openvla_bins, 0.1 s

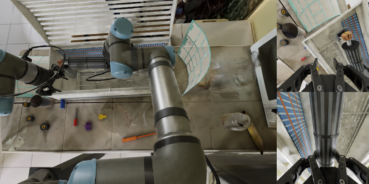R -164 -151 796, -34 22 91, 4 98 -22, 64. L -355 -36 719, 20 17 97, 48 -87 6, 60. Camera 852, -5 -21 -98

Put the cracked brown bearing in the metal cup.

128 128 128 128 128 128 72 119 108 127 121 130 105 174
